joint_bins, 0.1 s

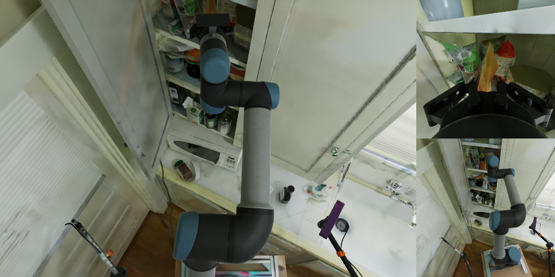R joints -184 -70 57 -148 -84 -2, 804 105 1076, 94 4 -33, 4 -100 0, 40. Camera 50 111 1729, 45 0 -89, 0 -100 0

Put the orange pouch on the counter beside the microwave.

128 128 128 128 128 128 0
